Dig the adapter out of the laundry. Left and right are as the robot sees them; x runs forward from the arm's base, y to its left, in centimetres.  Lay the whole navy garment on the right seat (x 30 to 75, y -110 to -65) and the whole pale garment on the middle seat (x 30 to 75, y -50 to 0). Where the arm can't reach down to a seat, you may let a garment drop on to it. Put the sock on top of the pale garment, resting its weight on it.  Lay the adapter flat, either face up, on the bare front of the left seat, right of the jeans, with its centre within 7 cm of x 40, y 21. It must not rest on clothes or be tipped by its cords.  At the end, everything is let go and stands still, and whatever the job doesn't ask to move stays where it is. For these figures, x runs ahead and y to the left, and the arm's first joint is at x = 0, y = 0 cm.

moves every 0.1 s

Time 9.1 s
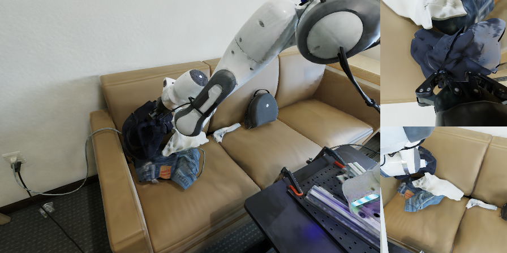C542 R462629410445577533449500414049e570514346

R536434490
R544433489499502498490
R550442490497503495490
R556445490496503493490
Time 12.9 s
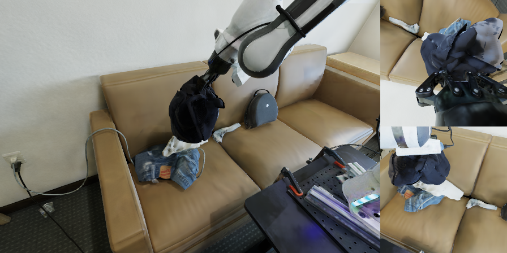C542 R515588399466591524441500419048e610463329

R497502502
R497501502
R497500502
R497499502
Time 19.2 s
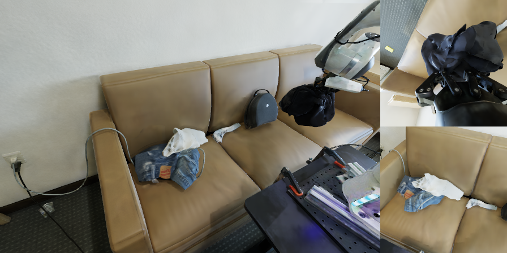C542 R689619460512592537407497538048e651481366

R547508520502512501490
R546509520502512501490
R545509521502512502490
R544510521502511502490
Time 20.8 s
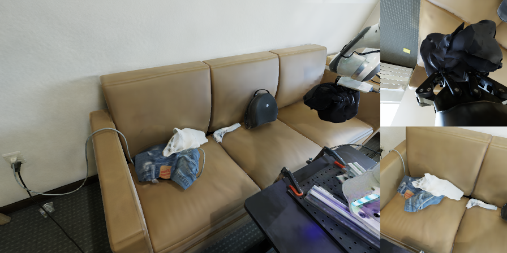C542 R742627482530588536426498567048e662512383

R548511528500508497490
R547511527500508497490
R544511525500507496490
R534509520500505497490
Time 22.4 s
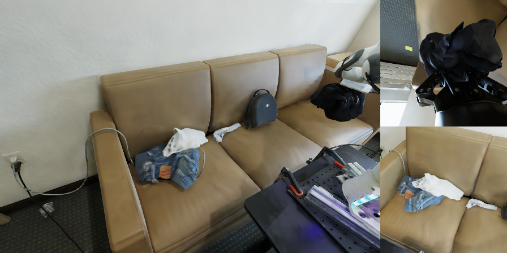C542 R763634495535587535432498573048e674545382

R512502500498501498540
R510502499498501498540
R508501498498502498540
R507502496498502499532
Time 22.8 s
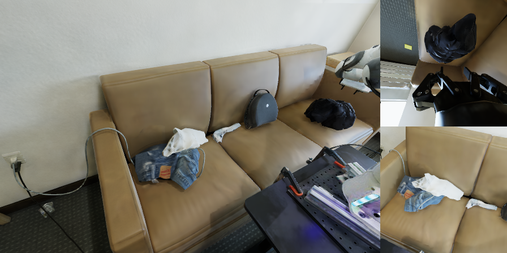C542 R765633496536586536432498573067e676548380

R506506494497502499523
R505508492496502499513
R505508493497501499500
R503506495
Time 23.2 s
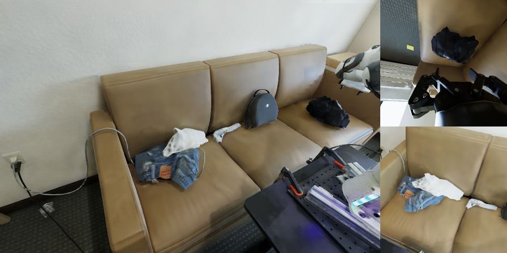C542 R766634495537587534433500574089e676549380

R501503498
hold
R500498501
R500498500
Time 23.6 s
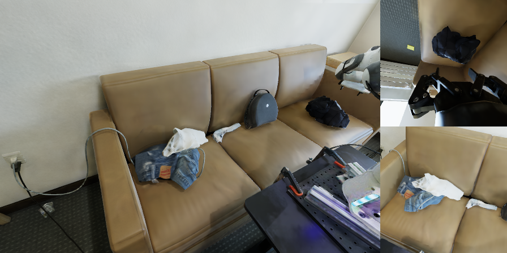C542 R766635495537587534433500574089e677550379

hold
hold
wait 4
R485499493500501503500
R472499487500503505500
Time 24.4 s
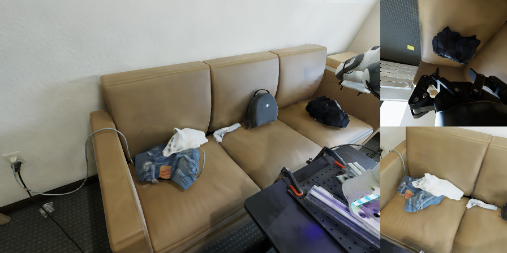C542 R766635495537587533433500574089e677550380

R469498487501503505500
R456496484501503508500
R450495479501503509500
R446494474500503510500
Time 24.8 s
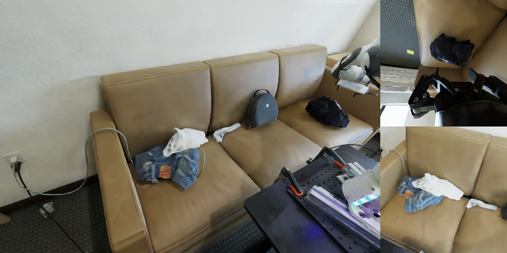C542 R758636492534588533436496577089e670538384

R443494471500503510500
R441493469500503510500
R441493468501503510500
R441493467501503510500
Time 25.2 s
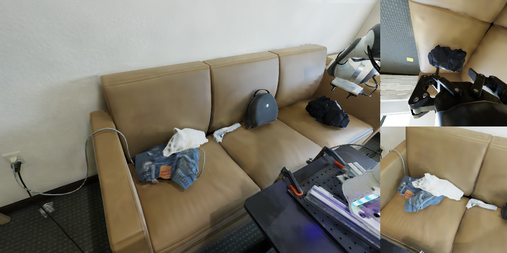C542 R744636487528590532440490579089e663524385

R442492467501503510500
R443492467501503509500
R443491467501502509500
R443491467501503509500
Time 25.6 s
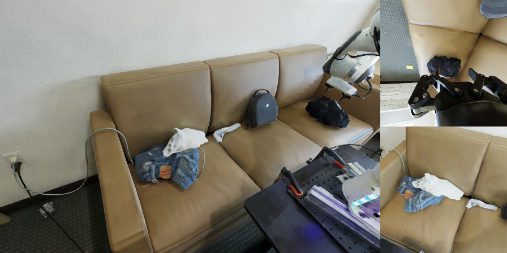C542 R729636481521592532444484582089e659513384

R444490468501503509500
R445490469502503508500
R446489469502503508500
R447490469502503508500
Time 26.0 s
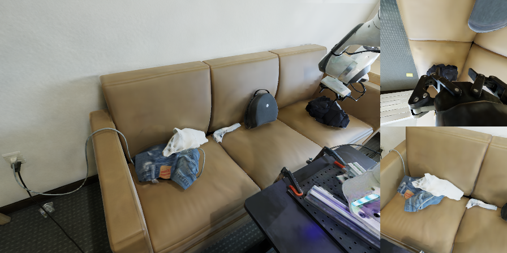C542 R715636475514594532449479583089e656505382

R447490469501503508500
R448490470501503507500
R449489471502503507500
R449489471502503507500
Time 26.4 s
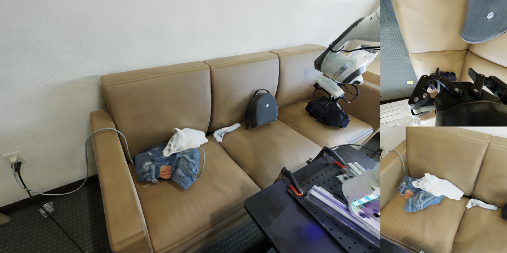C542 R700635470507594533454474585089e654498379

R449490471502503507500
R451490472502503507500
R453490472502504507500
R453490472501504507500
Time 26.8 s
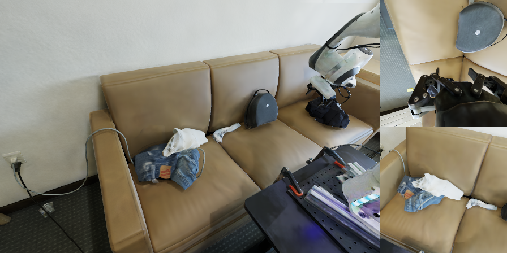C542 R685635465501594534460469586089e652492376

R454490472501503507500
R454490473500501505500
R454490473499500504500
R455490474499499504500
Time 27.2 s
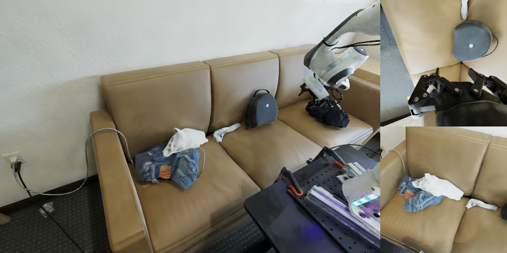C542 R671635460494594533463467587089e651488373

R455491474498498503500
R454491474498498503500
R455492475498498503500
R453492475498499503500
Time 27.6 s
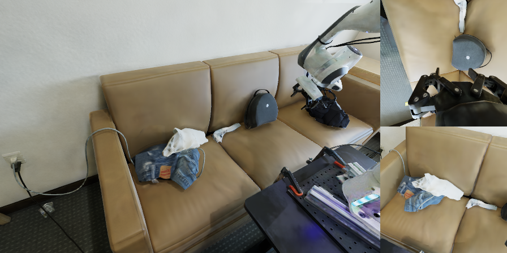C542 R657634455489595531461467586089e648486371

R453492476498500503500
R454492476498500503500
R454492476498500503500
R454492477497500503500
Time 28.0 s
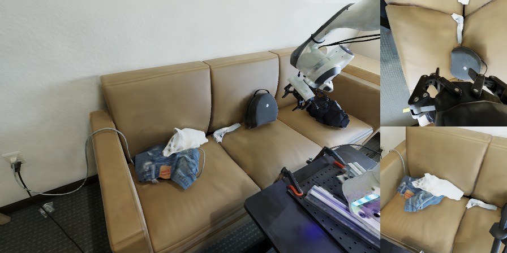C542 R642634451484595528460468586089e645484370

R455492477497500503500
R454492478497500503500
R452493477497500504500
R453493477497500505500
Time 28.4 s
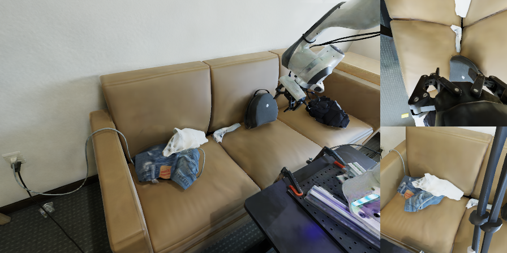C542 R628634447480595525460469586089e640482369

R453493477497500505500
R453493478497499505500
R454493479497499505500
R453493479497500505500
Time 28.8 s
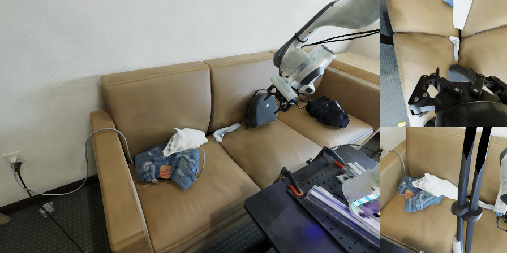C542 R613634443474594522459469586089e636482369

R453493478497500504500
R454493478497500504500
R453494478497499504500
R453494478497499505500
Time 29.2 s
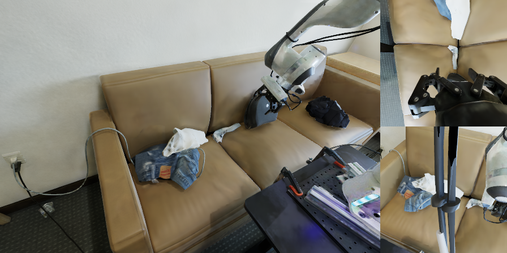C542 R599634439470593519458469585089e632482368

R454494479496500505500
R455495480496500505500
R455496481496500504500
R453496482497500504500
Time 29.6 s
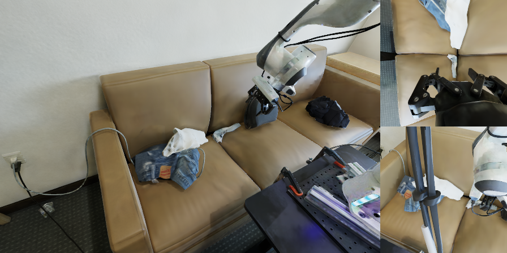C542 R585633434465593514457471586089e628482368

R452496484497500505500
R451497485497500505500
R452499486497500505500
R452501486497500505500
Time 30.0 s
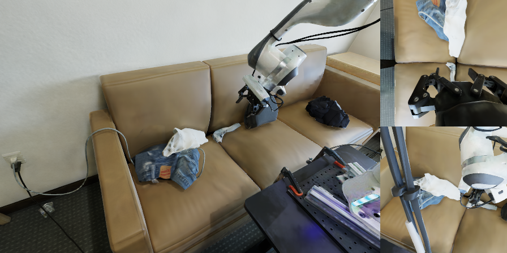C542 R571632430461591511456471585089e623482367

R451503486497500505500
R451503486496500505500
R450504487496501505500
R450503487496501505500
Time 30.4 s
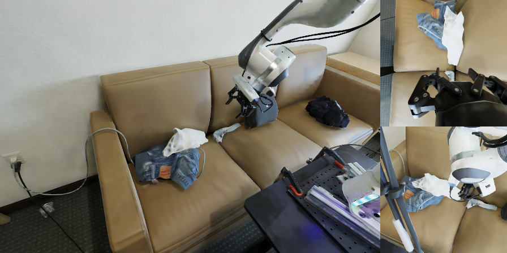C542 R557632426456590508456471585089e619484367

R450503487497500505500
R450505487496500505500
R450507487496500506500
R450508487496500506500e486519510
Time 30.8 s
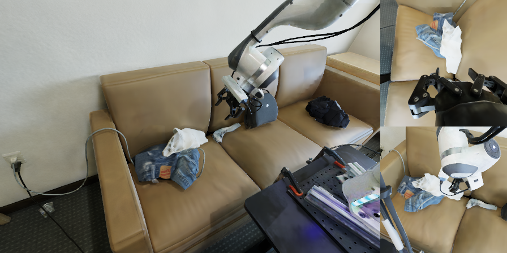C542 R544632422453588504455471584089e615486368

R451512488497501505500
R451515489497501503500
R452518490498502502500
R455522491
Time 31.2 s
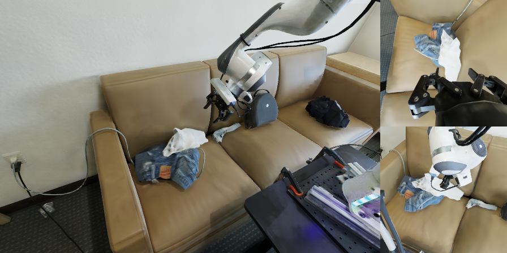C542 R528635418448585500455472585089e610492370

R463524494
R471524497501503499500
R477522499501503499500
R482519501501503499500
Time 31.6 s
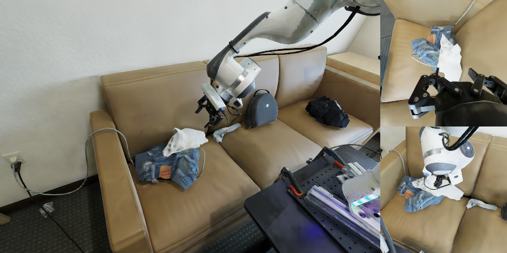C542 R519640415447585500455472585089e604498372

R485515502501502499500
R488513502501502498500
R490511502502502498500
R491511501502502498500
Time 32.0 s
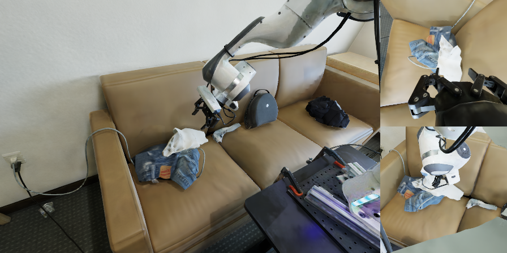C542 R515642415447585500455472585089e602501372

R491511500501502498500
R492511500
R494510501
R496508501
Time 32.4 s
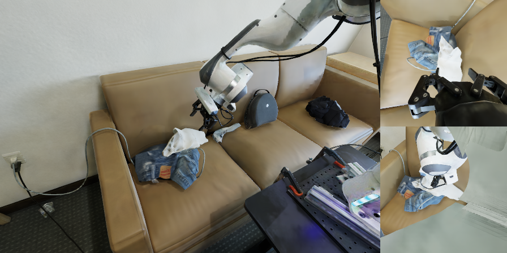C542 R513644415447585500455472585089e600503372

R499506502
R500505502
R501505502
R500504501
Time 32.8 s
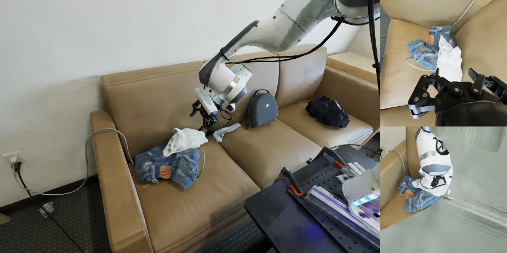C542 R513645415448585501456473585089e599503372

R499503500
hold
hold
hold
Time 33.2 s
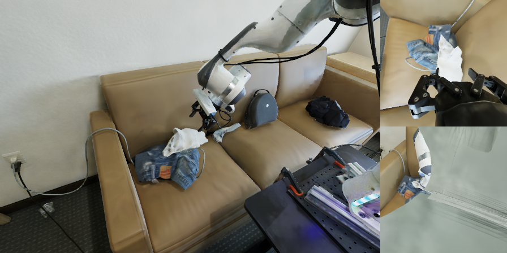C542 R512645415449586502456472586089e598504371

hold
hold
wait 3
R493512500
R486525501
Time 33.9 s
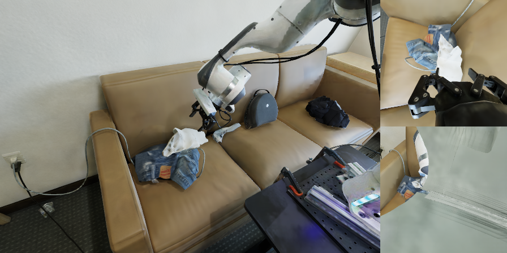C542 R513646415449586502456472586089e598504371

R485527501
R480536502
R477541504
R476539506
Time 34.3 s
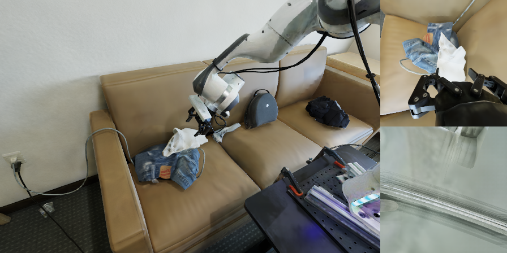C542 R508655415449586501456473585089e594513373

R475540506
R476537506
R478533506
R482525505
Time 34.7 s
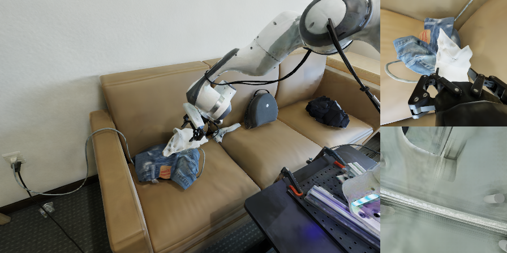C542 R502665416450586502456473585089e588524372

R484521505
R486517504
R487514503
R488513502
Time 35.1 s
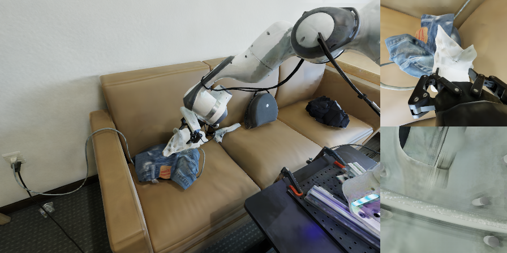C542 R500670417450586503456472585089e586530371

R490511501
R490511500
R492509500
R492509499
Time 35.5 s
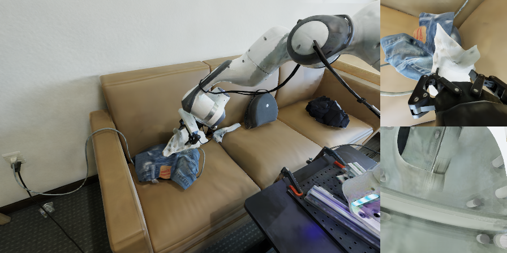C542 R498673417449586503456472585089e584533370

R492509499
R493507499499499501460
R494505499499499501460
R496503500499500501460
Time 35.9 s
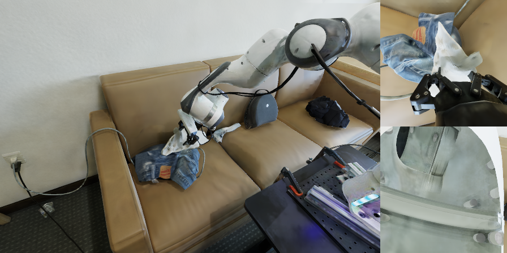C542 R497674417449586503456472585078e584534369

R497505500499500501460
R500509498499499500460
R502512495499499500460
R502513493499499500460
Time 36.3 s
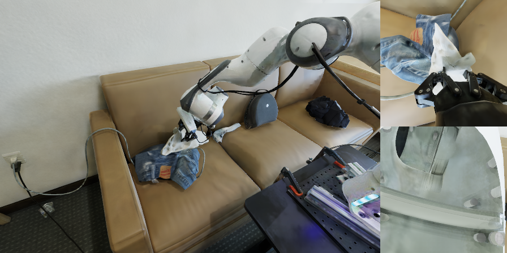C542 R495672419448586504457471586054e584533369

R502513493499499500460
R502513493499499500460
R502513493
R502513493
R502513493
R502513493
R502513493
R502513493
R502513493
R502513493
R502513493
R502513493
R502513493
R502512493
R504503491
R506493489
R509475486
R513456482
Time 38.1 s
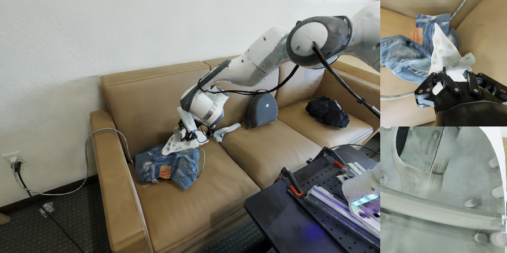C542 R496671419449586504458470586054e584533369

R519435479
R523417478498498500490
R517427479498497501490
R523421477498496501490
